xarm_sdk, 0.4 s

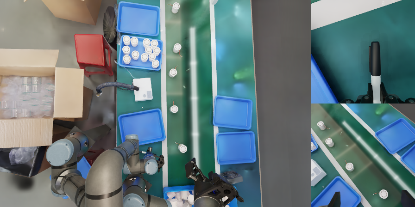R 376 -277 626, 49 3 -87, 0 -100 -3, 88. L 196 -193 45, 0 0 -100, -91 -40 0, 13. Camera 377 51 1242, 12 -5 -99, 62 -78 12
right.set_servo_cartesian([376.0, -277.5, 625.7, -178.2, -29.2, -0.6])
right.set_gripper_position(850)
left.set_servo_cartesian([196.0, -193.4, 45.0, -179.9, 0.2, -66.1])
left.set_gripper_position(126)

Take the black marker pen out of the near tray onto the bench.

left.set_servo_cartesian([197.1, -193.8, 19.8, -179.9, 0.1, -66.1])
left.set_gripper_position(3)
